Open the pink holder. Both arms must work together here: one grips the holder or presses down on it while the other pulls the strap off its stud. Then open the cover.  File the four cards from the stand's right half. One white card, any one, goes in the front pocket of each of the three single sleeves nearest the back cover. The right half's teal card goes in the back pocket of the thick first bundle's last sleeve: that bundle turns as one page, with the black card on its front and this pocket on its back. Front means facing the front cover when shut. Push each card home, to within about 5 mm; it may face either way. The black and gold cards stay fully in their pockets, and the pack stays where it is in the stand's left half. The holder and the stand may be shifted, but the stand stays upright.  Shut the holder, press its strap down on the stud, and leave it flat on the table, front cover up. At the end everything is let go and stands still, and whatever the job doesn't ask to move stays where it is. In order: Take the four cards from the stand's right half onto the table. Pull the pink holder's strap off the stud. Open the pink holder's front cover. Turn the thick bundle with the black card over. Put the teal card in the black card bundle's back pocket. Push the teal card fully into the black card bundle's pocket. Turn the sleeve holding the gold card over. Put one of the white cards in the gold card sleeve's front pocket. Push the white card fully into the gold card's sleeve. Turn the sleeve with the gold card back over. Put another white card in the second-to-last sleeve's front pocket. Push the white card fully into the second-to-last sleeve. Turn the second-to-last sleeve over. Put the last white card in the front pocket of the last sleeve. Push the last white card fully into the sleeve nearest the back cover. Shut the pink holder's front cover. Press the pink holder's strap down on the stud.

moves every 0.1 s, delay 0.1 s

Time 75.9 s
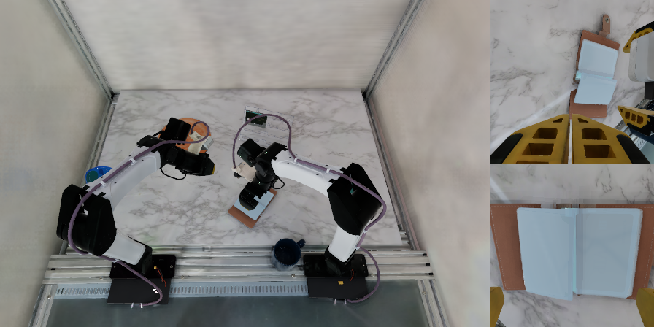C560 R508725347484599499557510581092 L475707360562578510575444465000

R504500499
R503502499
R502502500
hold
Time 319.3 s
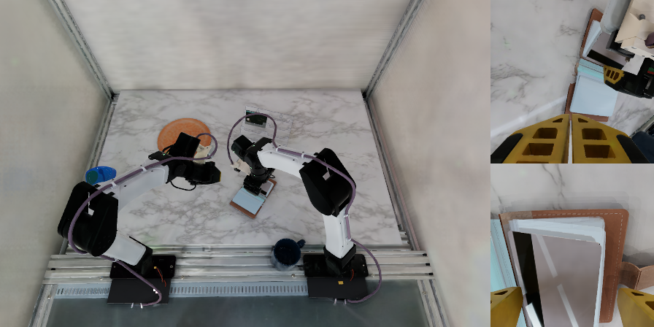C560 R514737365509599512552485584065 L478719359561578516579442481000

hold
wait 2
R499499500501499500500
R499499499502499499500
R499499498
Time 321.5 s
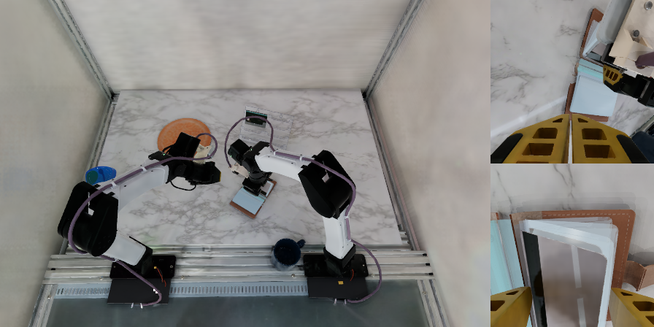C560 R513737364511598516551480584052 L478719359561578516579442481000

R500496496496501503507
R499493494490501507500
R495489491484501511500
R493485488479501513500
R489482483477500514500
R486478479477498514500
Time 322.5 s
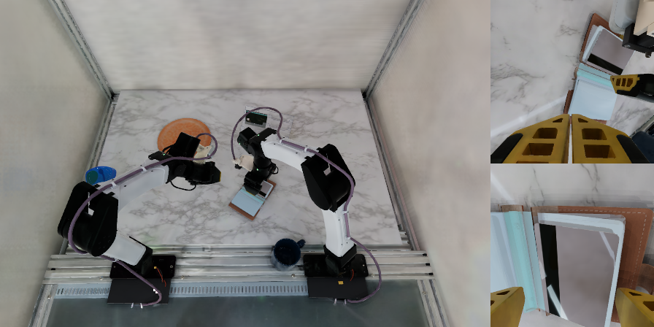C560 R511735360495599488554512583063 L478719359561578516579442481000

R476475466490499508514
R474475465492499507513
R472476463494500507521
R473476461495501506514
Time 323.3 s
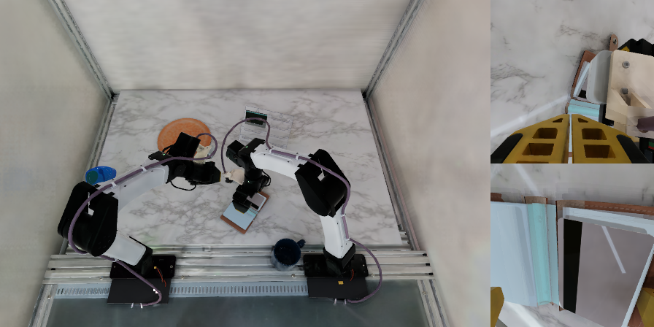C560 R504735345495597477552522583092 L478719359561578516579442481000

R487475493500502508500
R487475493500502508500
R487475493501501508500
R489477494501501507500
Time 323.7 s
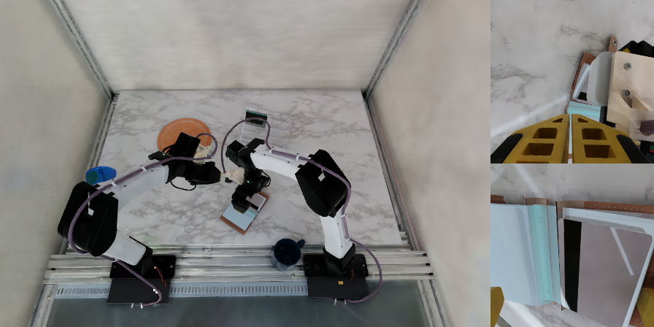C560 R503734345493597477553523582092 L478719359561578516579442481000

R492483495500500505500
R496491497
R500498499
hold
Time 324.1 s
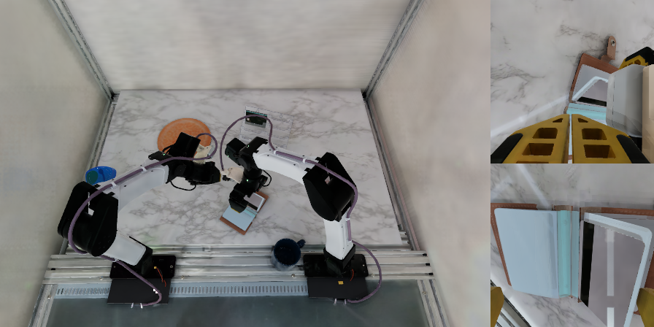C560 R500729343487597478551526582092 L478719359561578516579442481000

hold
hold
hold
R500500502
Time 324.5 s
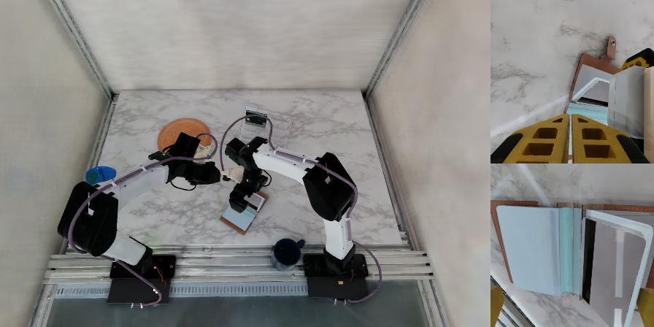C560 R500729343487596477552526582092 L478719359561578516579442481000

R500502502
R500502501
R501503501
R501503501
R501503501
R501502501
R501502501
R501502501
R501502501
R501502501
R501499501495500503500 L488491498501502500500
R501497501490500506500 L476482497502504500500
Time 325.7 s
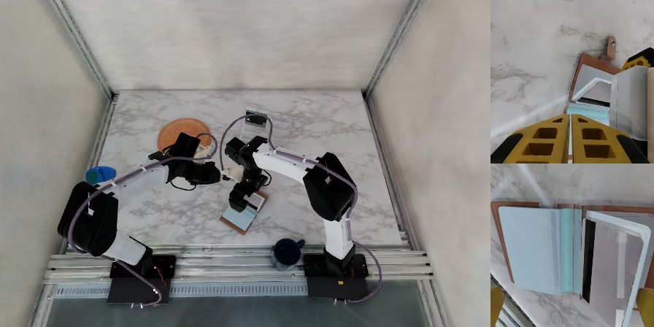C560 R500728343487597477552526582092 L478719359561578516579442481000

R500495499488500508500 L471478495503506501500
R500493498485500510500 L470472492504508500500
R499490494483499511500 L471469490504511500500
R497490492483498511500 L473471490503511500500
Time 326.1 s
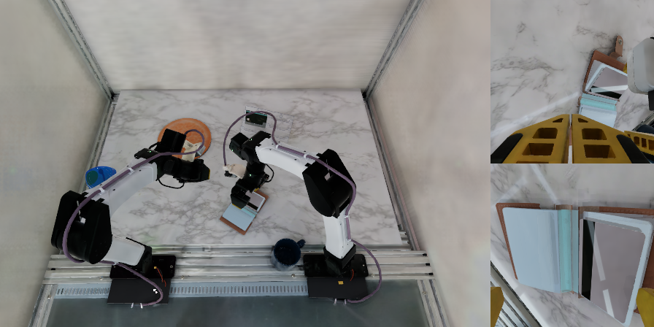C560 R500727345481593470551536578092 L468714360560578518580443480000

R497490490483498511500 L476473489502511500500
R498490489484498510500 L480476487502511500500
R497490489486499509500 L483479487501510499500
R497491490488499508500 L486480488501509499500
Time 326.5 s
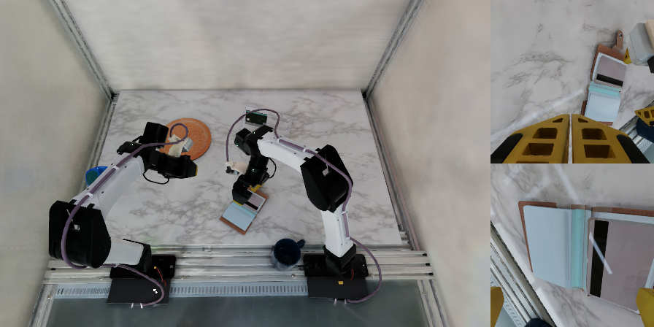C560 R500726344474587458547549573092 L459708359560578517579444475000

R497492491489499507500 L490482490501509499500
R498493492490499506500 L493484491502508499500
R499494494492500505500 L496487492501507498500
R498495491493500504500 L499489493501505498500
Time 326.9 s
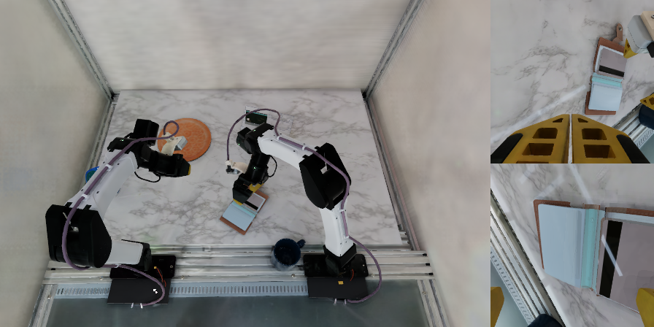C560 R499724343471583452544556570092 L455704358560578515578445471000

R496495489494500504500 L502490494501504498500
R495495488494500504500 L503490496501504498500
R494495486494500504500 L503490496501503498500
R495496487494501503500 L503490497501503498500
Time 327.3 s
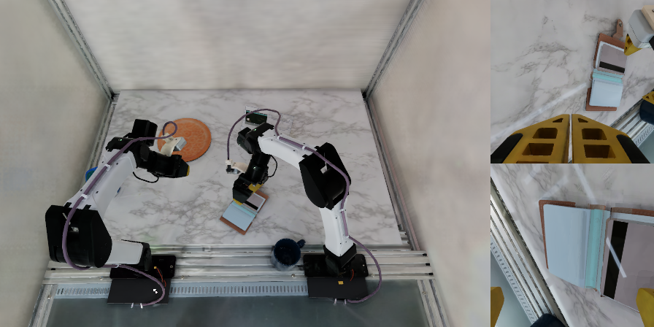C560 R499724343469581451544558569092 L455704357561578513578445470000

R496496488495500503500 L502491498501502498500
R497497488495500502500 L502494498
R498497489495501502500 L501497498
R499497489495501502500
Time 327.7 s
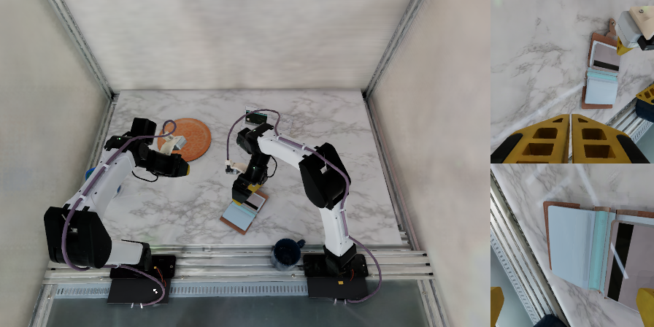C560 R498723342469581450543559568092 L455702357562577513576444468000

R499497490495501502500
R499498491496500501500
R499497493
R500498495
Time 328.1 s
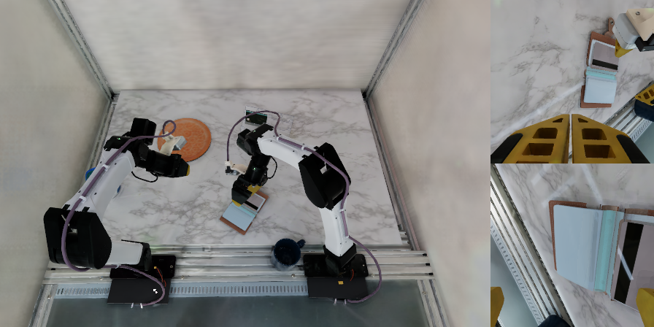C560 R498723341467579448542562567092 L455702356562577513576444468000

R502498497
R502498499
R502498500
R501498500
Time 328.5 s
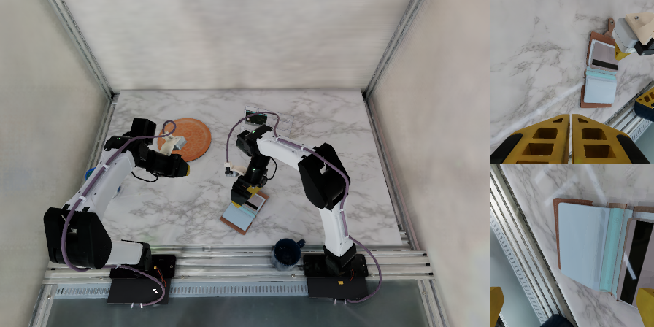C560 R498723340467578446542563566092 L455702356562577513576444468000

hold
hold
hold
hold
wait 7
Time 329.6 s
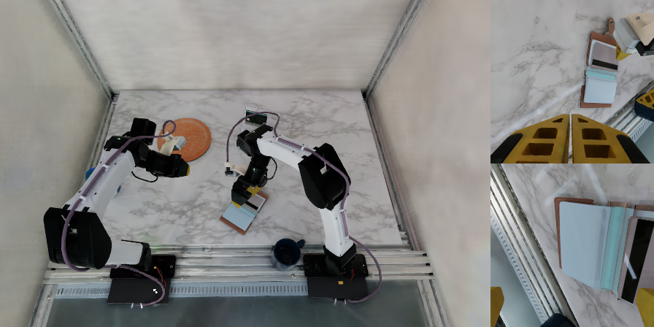C560 R498723339467578447542563566092 L455702356562577513576444468000

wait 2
R508501505502500502500 L511510497
R516502508503500504500 L523518494
R520502510504500506500 L531525492
R521502516506499508500 L534530494
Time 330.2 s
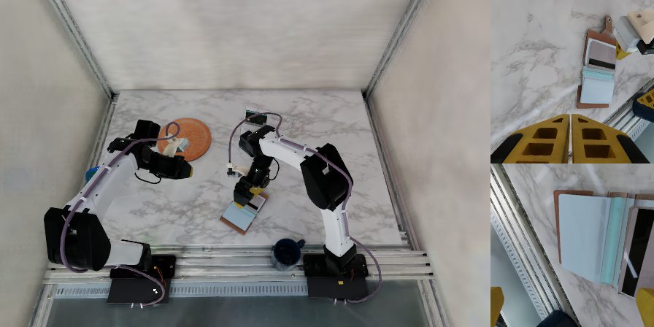C560 R501723339467578446543563565092 L459704354563577510575443467000

R519503518508498509500 L533531500503497501500
R517504518508497510500 L531529503504496501500
R513508515508497509500 L532529504504496501500
R510512514507497508500 L534529505505495501500
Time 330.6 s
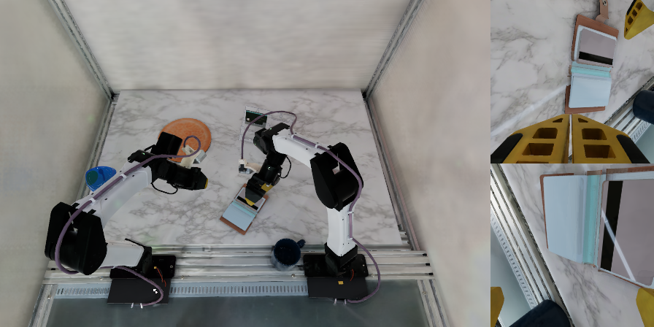C560 R508723342463577449541564565092 L470712349563577507575442467000

R506515512507497507500 L533531505504495501500
R504518511506497506500 L533536504503495501500
R503520510506498506500 L530536505503495501500
R501519510506498505500 L526532506503495501500
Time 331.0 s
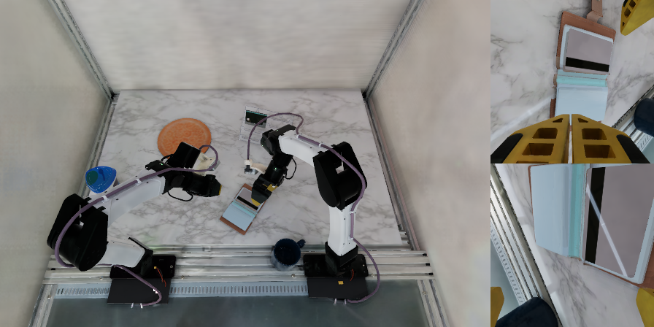C560 R512726343461577449538564567092 L481719347563577508575443466000

R499515510505498504500 L521529507503495501500
R497510511505498504500 L516526508504495501500
R497508510504499504500 L513525506504496501500
R497508509504499503500 L508521505503497501500
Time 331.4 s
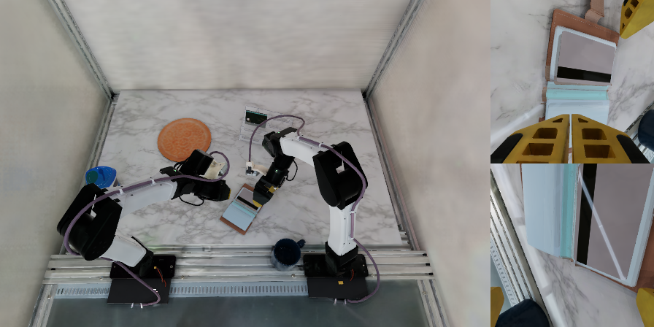C560 R513728343460577450537563568092 L487726347563577509575443467000

R498508509503499503500 L507519505503497501500
R498508508503499503500 L506518505503497501500
R498507506502499502500 L506520502502498502500
R498506504 L505521501502498502500
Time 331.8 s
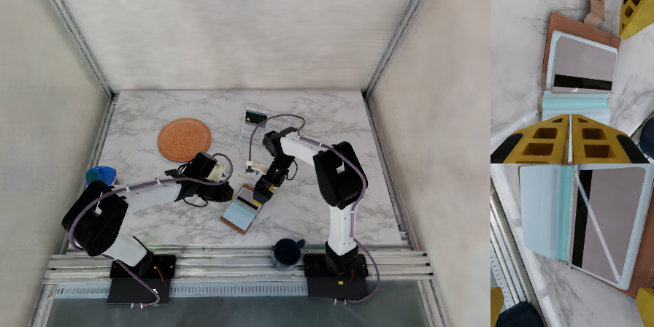C560 R512728344459578452535562570092 L490728347563577511575443467000

R499506501 L504521501502498502500
R500505500 L504521501502498502500
R500504499 L503519502502498502500
R500502499 L502517502502498502500
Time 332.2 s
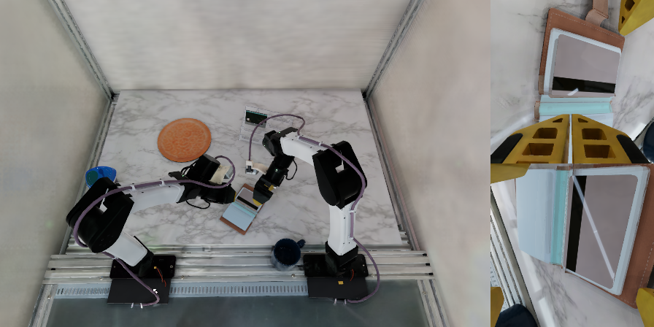C560 R512730345458578453534561571092 L491730347563577511575443467000

L500515502502498502500
L499514501502499502500
L499514500502499502500
L499515500502499502500
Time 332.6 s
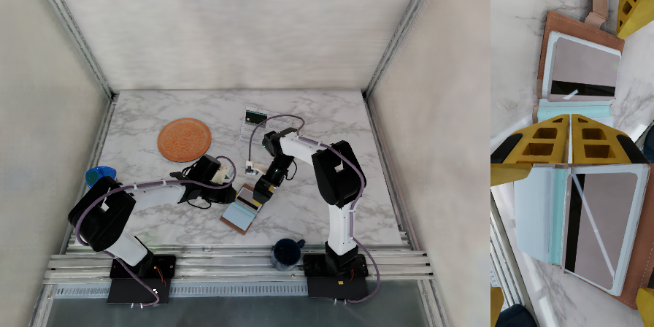C560 R512730345459578453534562571092 L492731347563577512575443467000

L499512500
L500506502
L501500503
L501499502
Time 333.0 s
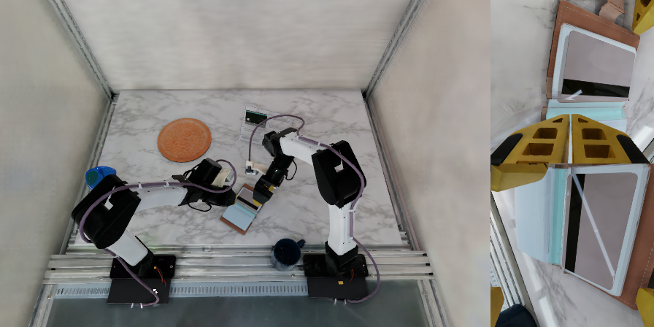C560 R512730345458578453534562571092 L491735347562578513577444467000

hold
hold
L499501498
hold
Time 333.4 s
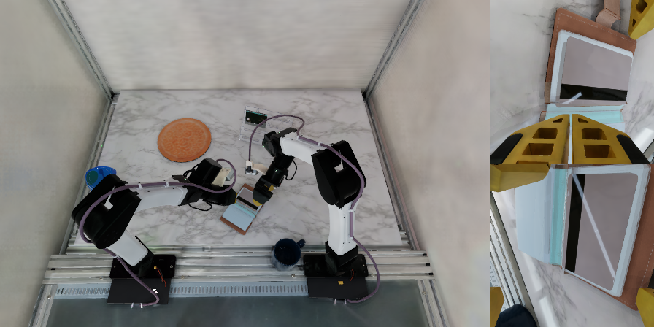C560 R512730345458578452534562571092 L492734347562577514576444467000

L500504499
L500507500
L500508500
L500508501
L501507501
L501507502
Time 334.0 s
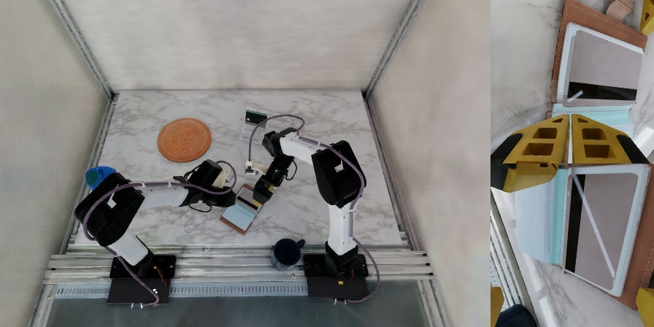C560 R512730345458578452534562571092 L491737347561578513577445468000

L501507502
L501505501
L499504500
L498504499
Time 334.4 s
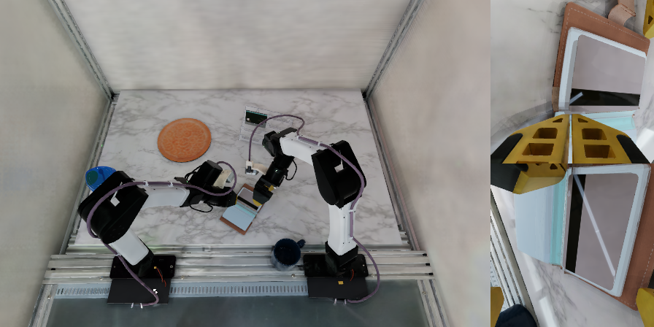C560 R512730345458578452534562571092 L492738348562577514576444467000

L498504498
L498504498
L498504498
L498504498
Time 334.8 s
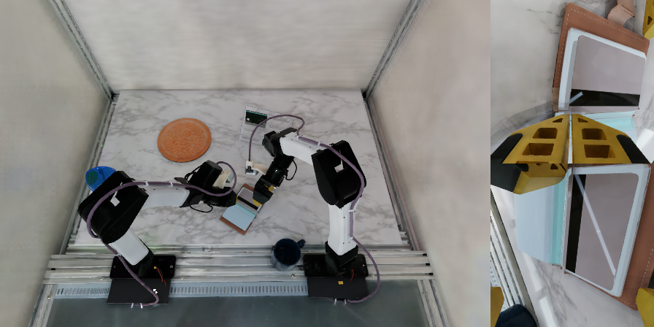C560 R512730345458578452534562571092 L492738348563577514576444467000

L498504498
L498503498
L498503498
L498503498
L498503498
L498503498
L498503498
L498503498
L498503498
L498496497
L499490497
L498491497
L499490499
L500491500
L502492502
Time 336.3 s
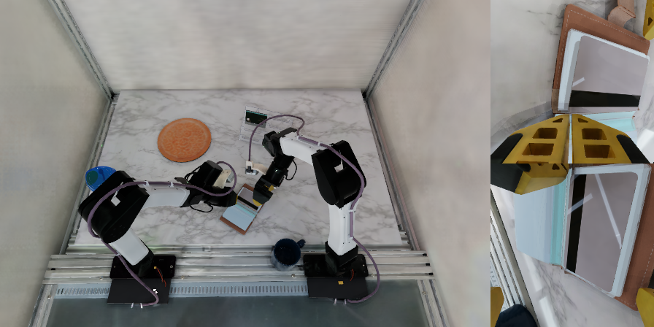C560 R512730345458577452534562571092 L492738348563577514576444467000

L502494502
L502496502
L502498502
L502501502
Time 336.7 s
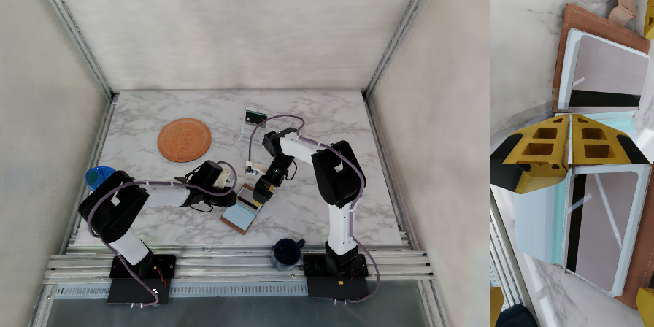C560 R512730345458577452534562571092 L492738348562577514576444467000

L502501502
L502501501
hold
hold
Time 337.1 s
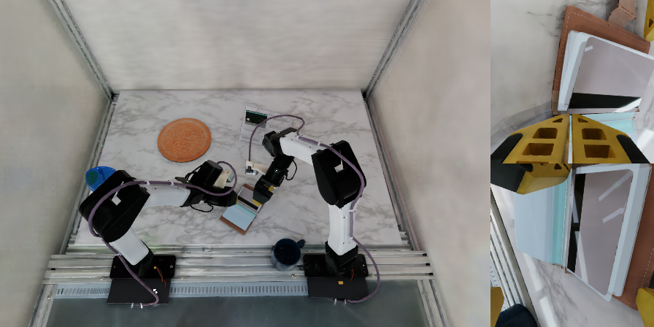C560 R512730345458577452534562571092 L492738348563577514576444467000

hold
R497499496
R495497492
R493497489
R492497487
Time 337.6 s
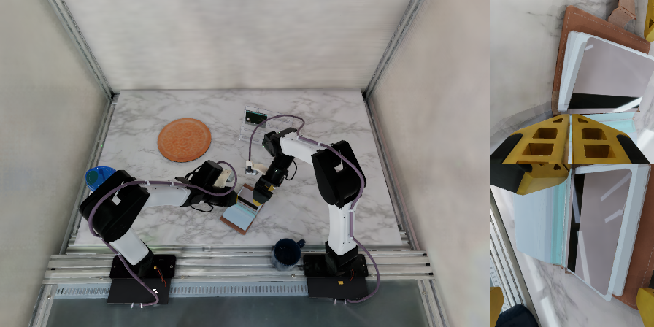C560 R512730345458577452535562570092 L492738348563577514576444467000

R491497485
R491496485
R491492489503500503500
R491489491504500503500
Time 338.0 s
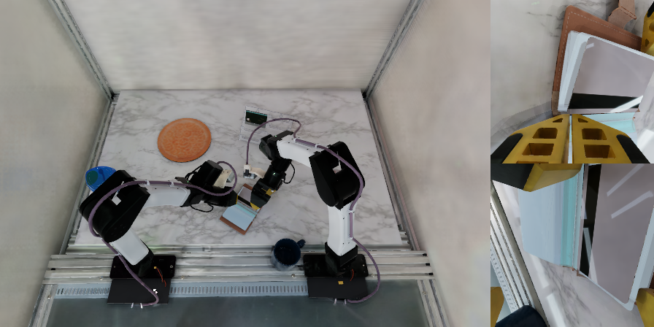C560 R511730341460576449537564567092 L492738348563577514576444467000

R490486492505500504500
R490484492505500504500
R492486493505499504500
R494490495505499503500
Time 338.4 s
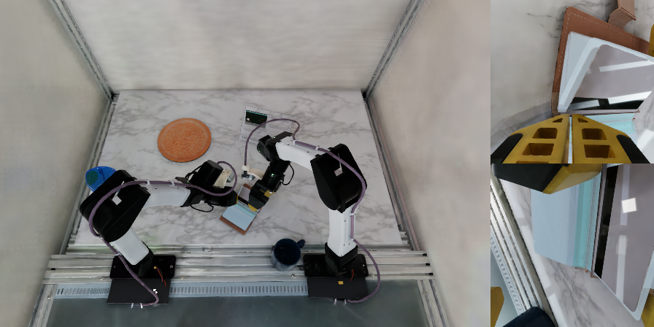C560 R509728339460576450537564567092 L493739348563577514576444467000

R496493496504499503500
R497494497504499503500
R497494497504499503500
R497494497504499503500
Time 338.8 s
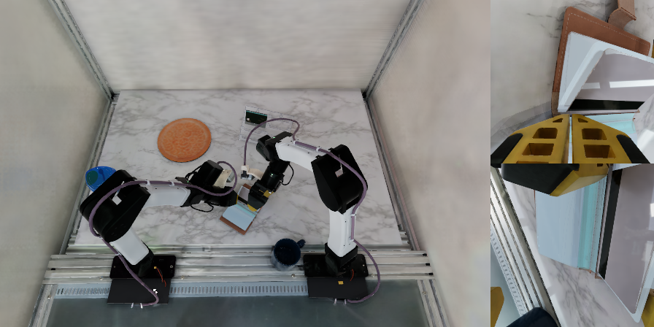C560 R508727339459576450537564567092 L493739348563577514576444467000

R496494498504499503500
R496497500504499502500
R498500501
R499502501
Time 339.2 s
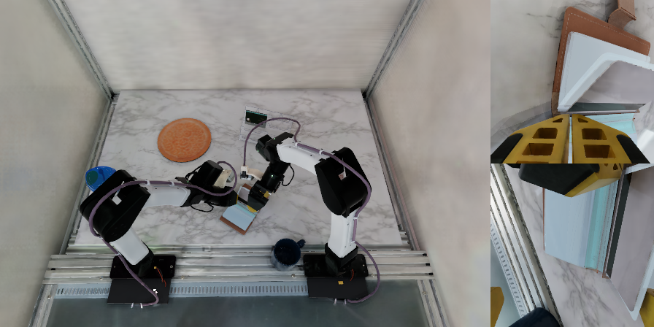C560 R508725338458577452535562570092 L493739348563577514576444467000

hold
hold
hold
hold
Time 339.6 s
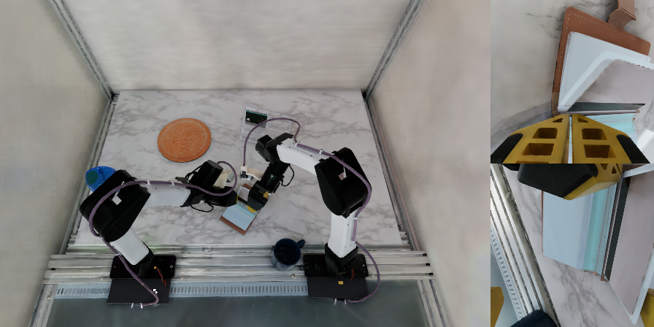C560 R507726338458577453535562570092 L493739348563576514576444467000

hold
L484488504
L468476509
L447461516
L436446520
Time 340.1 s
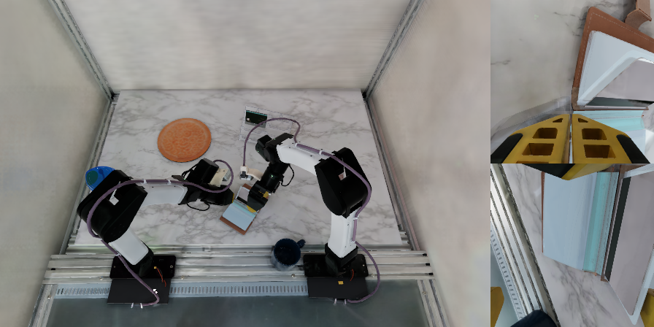C560 R507726338458577453535562570092 L486739350560579513578445471000

R496498497 L443425517504505497500
R492496493 L450413510505508496500
R485496488 L454408500504510496500
R481496486 L453410493502510496500
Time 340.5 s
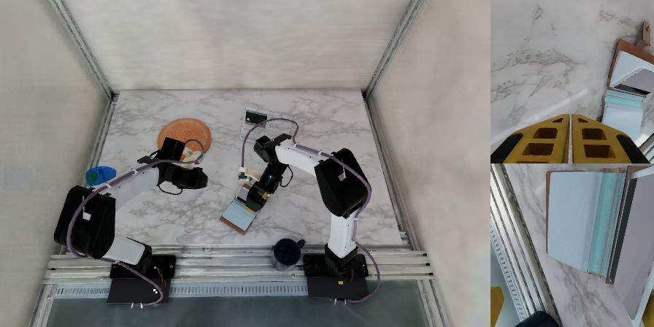C560 R506725336459578452535562571092 L465721359558580517581446475000

R480501485505503497500 L469436486500510497500
R480505486511504493500 L488460481500510497500
R481509488516505490500 L502478479500509497500
R480511494521506488500 L505480486502506496500
